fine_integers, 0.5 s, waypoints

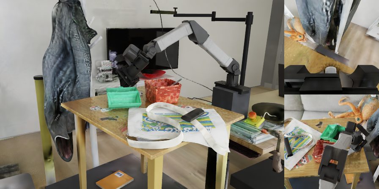R 550 -205 13, 40 -58 -71, -82 -57 0, 55. Camera 1140 924 367, -50 -82 -28, -85 52 0
54976,-20507,1278,23159,-12188,9563,5502

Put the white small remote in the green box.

54954,-20531,1439,23124,-12298,9488,0
